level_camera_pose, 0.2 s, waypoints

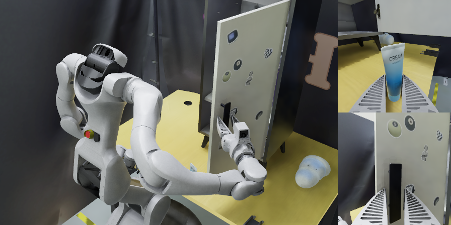R 220 882 1242, -16 0 99, 99 0 16, 45. L 127 1363 1410, 94 32 -8, -9 1 -100, 40. Camera 1404, 0 56 83, 100 0 0
R555720560484500599599500516045 L532841602594532492491501400040

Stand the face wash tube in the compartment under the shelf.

R555720560484500599599500516046 L534834605594532492491501400036
